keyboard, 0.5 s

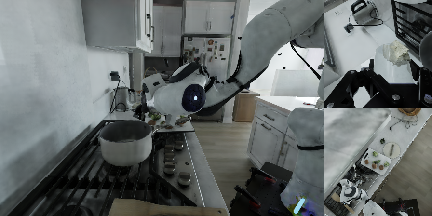R -104 181 645, -54 26 80, -29 84 -46, 63. Camera 421, 1 30 95, 100 -2 0

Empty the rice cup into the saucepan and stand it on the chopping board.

> a5 f6 s16 i16 q6 l23 x1
